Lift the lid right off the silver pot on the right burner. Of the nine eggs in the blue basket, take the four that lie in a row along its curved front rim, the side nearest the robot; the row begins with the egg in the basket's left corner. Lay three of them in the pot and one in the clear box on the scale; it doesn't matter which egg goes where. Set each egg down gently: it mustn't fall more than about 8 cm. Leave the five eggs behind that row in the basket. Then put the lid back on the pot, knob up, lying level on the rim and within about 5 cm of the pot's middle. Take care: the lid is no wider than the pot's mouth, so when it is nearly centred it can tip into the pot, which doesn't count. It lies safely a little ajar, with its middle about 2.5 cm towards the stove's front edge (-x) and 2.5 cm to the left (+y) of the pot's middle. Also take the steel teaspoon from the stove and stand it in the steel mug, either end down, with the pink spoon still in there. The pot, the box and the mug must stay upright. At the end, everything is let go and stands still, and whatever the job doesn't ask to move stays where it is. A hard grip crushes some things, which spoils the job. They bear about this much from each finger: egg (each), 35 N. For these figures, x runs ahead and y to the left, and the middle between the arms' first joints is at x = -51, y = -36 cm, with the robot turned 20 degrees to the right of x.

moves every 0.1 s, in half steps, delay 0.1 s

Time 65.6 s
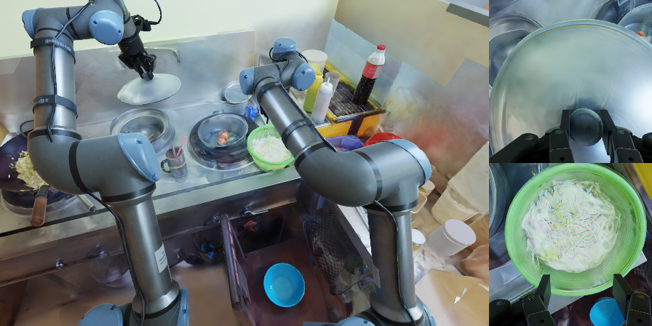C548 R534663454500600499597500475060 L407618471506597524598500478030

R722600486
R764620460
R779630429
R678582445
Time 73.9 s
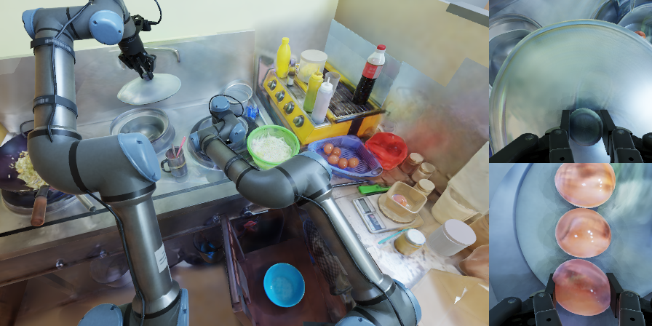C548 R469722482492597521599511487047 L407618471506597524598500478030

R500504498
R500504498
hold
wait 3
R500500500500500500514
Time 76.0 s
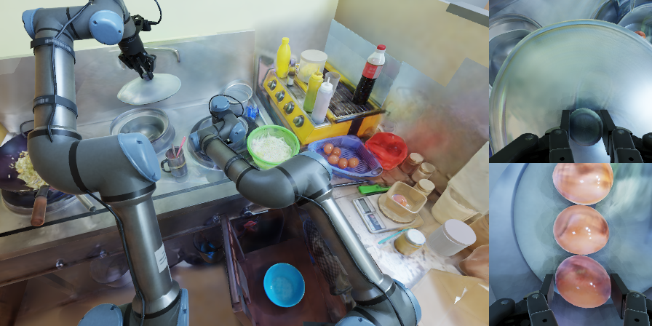C548 R469721481492598520599510487055 L407618471506597524598500478030

R519392486
R533382481
R552378476504500502500
R560386473
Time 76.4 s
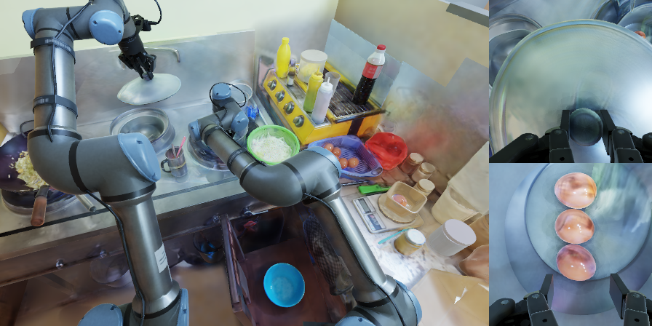C548 R473703478492598521599511487055 L407618471506597524598500478030

R575400466
R583406461
R593416456502500500500
R593418458
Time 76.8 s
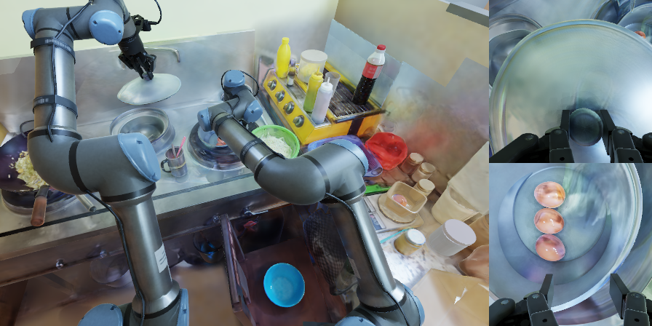C548 R487687471492597522599511487055 L407618471506597524598500478030

R595422456504500500500
R595420456
R595420456
R595420458504500500500
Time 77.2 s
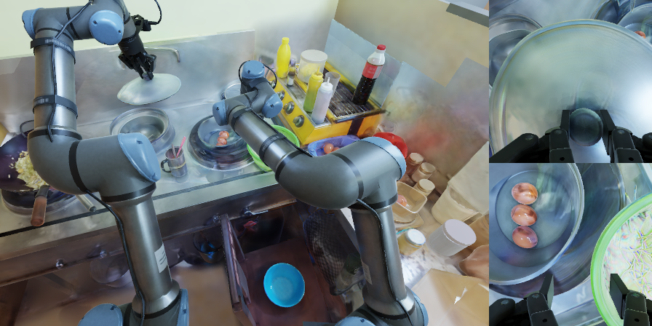C548 R504674463493597523599511487055 L407618471506597524598500478030

R583432461
R569442466
R539464483
R515482493
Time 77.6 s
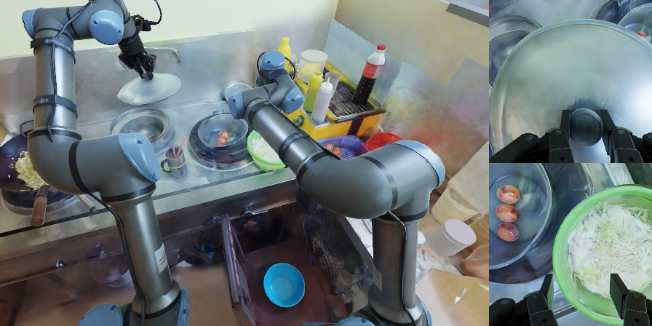C548 R518663457493597524599510487055 L407618471506597524598500478030

R500494500
R500494500
R500494500
R500494500
R500494500
R500496500
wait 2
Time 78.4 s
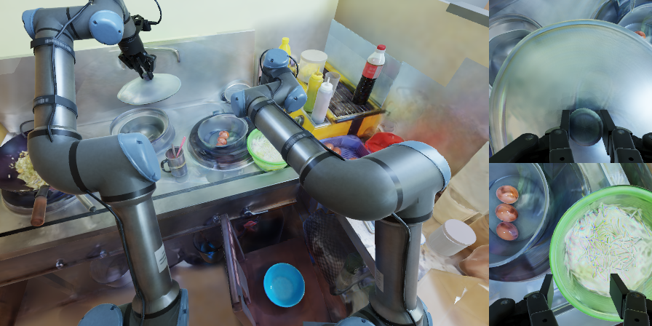C548 R519661456493597524599511487055 L407618471506597524598500478030

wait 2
L525518512
L589564537
L680626561
L752676565
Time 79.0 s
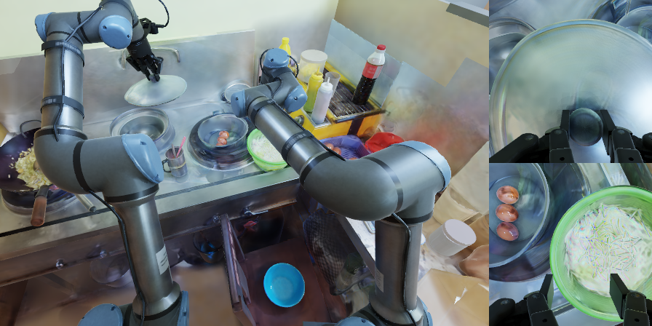C548 R519661456493597525599511487055 L417625475506597524598500478030

L678624539
L680624519
L671616504
L682622497
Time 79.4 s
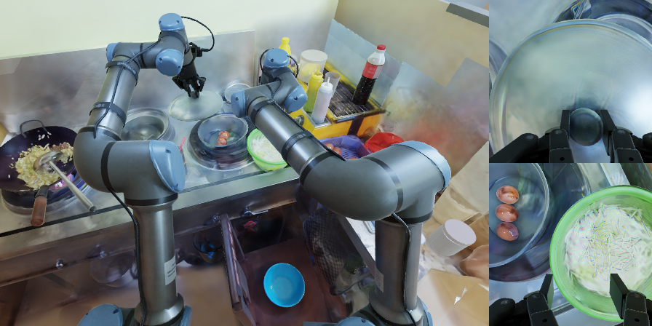C548 R519661456493597525599511487055 L453649482506597524598500478030

L584560495
L520518498
hold
hold
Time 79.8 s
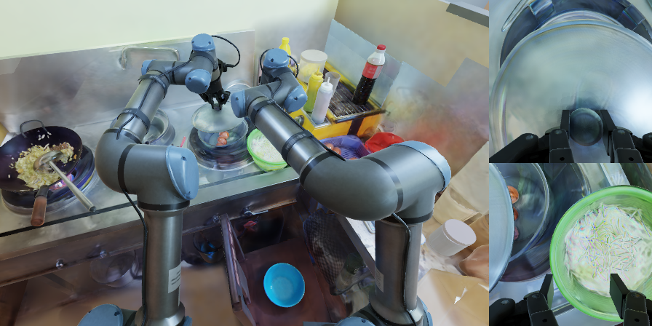C548 R519661456493597524599511487055 L470660481506597524598500478030

hold
L499538510
L498614526
L495684537
L494672529
L497594512
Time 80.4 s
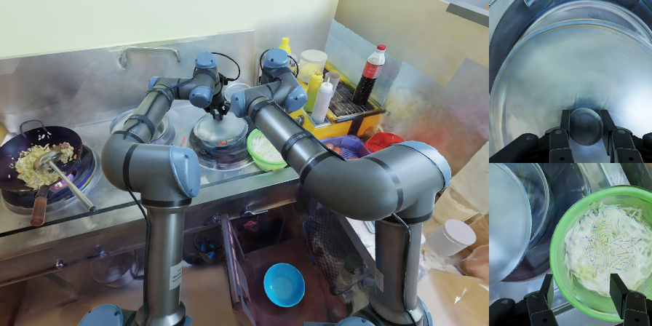C548 R519661456493597524599511487055 L469681485506597524598500478030

L500524502
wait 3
L500500502
L500502502
L500504504
L500506504
L500506504
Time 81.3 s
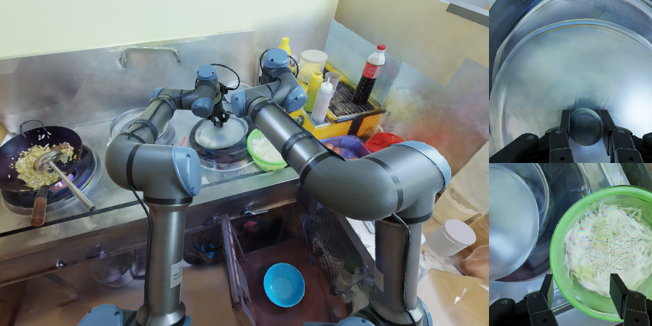C548 R519661456493597524599511487055 L469689487506597524598500478030

L500504504
L500506504
L500506506
L500506506
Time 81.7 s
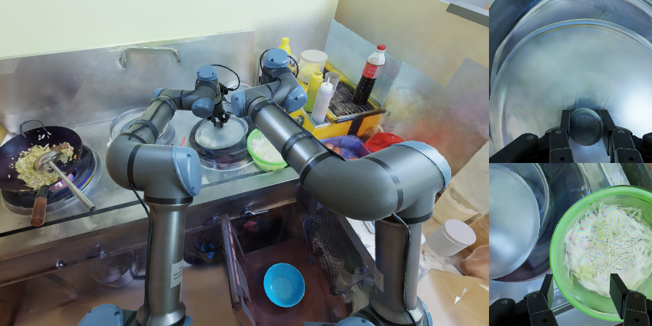C548 R519661456493597524599511487055 L469690487506597524598500478030

L500506504
L500506504498502500490
L500506504
L498506504
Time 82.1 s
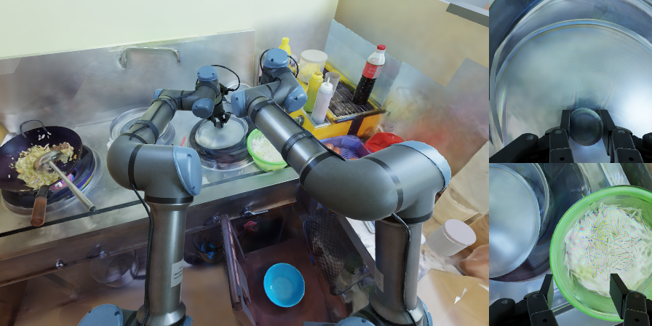C548 R519661456493597524599511487055 L469691488506597523597500477030

L498506502
L500504502
hold
hold
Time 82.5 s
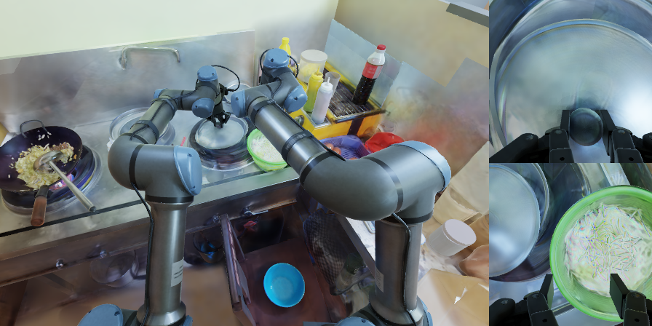C548 R519661456493597524599511487055 L469691488506597523597500477030

hold
L500502500500500500527
L500502500500500500527
L500502500500500500527
L500502500500500500518
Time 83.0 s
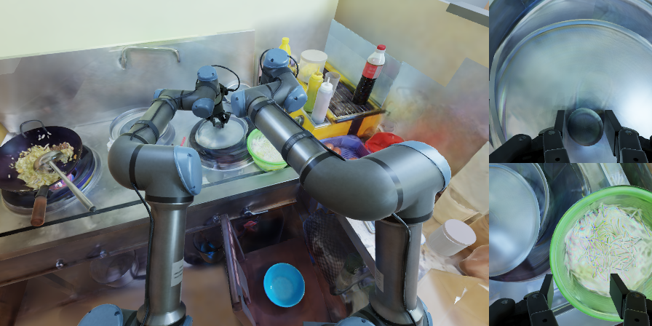C548 R519661456493597524599511487055 L469691488506597523597500477045

L500500500500500500505
hold
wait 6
L500488500
L500476500
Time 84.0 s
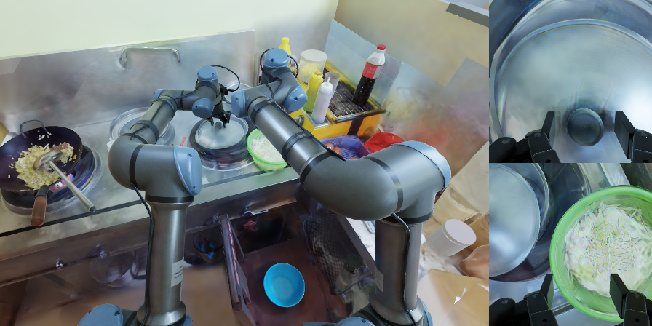C548 R519661456493597524599511487055 L469691488506597523597500477057

L500450498
L498430496
L490410477
L482404457
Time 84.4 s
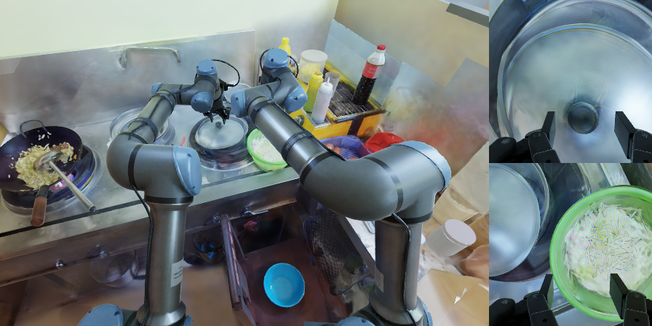C548 R519661456493597524599511487055 L469684487506597522597500477057

L475404438
L472408434
L472412430
L472412430
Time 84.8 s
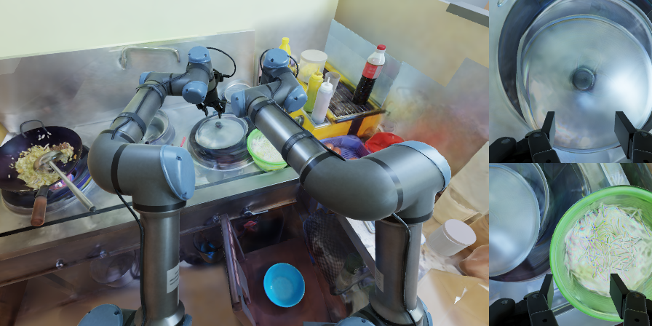C548 R519661456493597524599511487055 L465668477506597523597500477057

L475424440
L478436450
L488464473
L495482486
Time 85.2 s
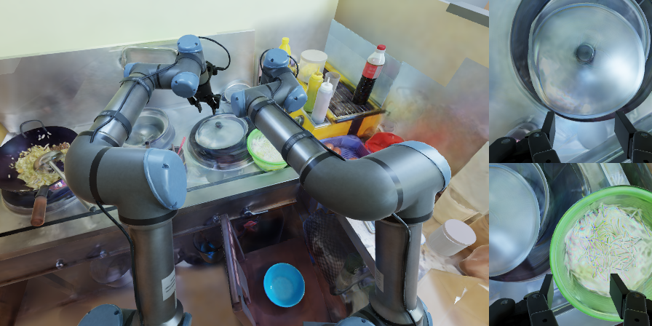C548 R519661456493597524599511487055 L461655467506597523597500477057

L500496500
L498496500
L498494500
L500496500
L500496500
L500496500
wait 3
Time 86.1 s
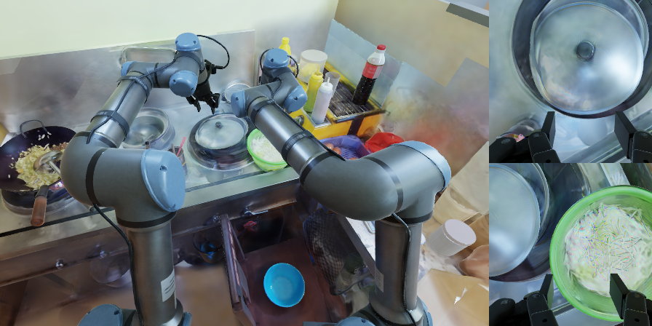C548 R519661456493597524599511487055 L460654466506597523597500477057

hold
hold
hold
hold
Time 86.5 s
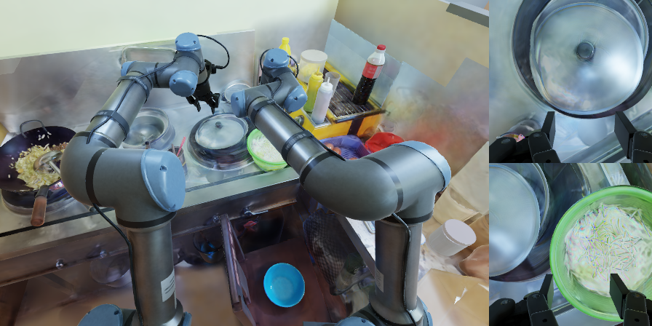C548 R519661456493597524599511487055 L460654466506597523597500477057

hold
hold
hold
hold
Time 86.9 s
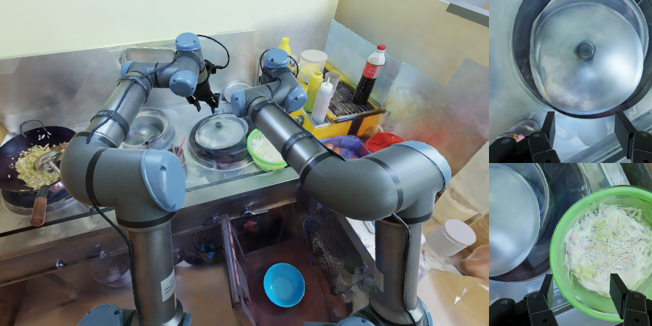C548 R519661456493597524599511487055 L460654466506597523597500477057

hold
hold
hold
hold
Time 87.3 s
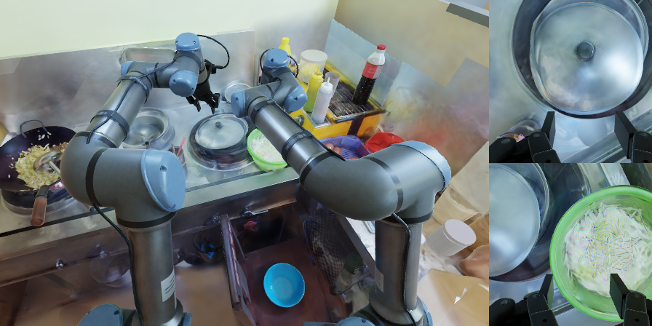C548 R519661456493597524599511487055 L460654466506597523597500477057

done
